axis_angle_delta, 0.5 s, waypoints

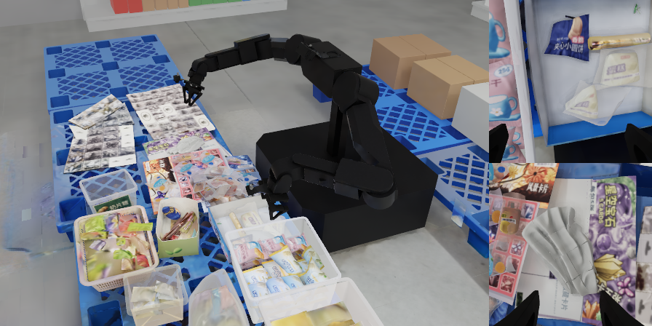R 425 -495 232, 44 26 -86, 17 -96 -20, 47. L 346 287 196, 17 -19 -97, -7 -98 18, 94. Camera 867 1484 1270, -28 -78 -56, -94 34 0

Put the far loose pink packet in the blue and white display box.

right position: 0.0 0.0 0.0; gripper: 4.8
left position: 8.8 10.2 -2.1; rotation: -0.44 -0.89 0.14 2.9; gripper: 9.4
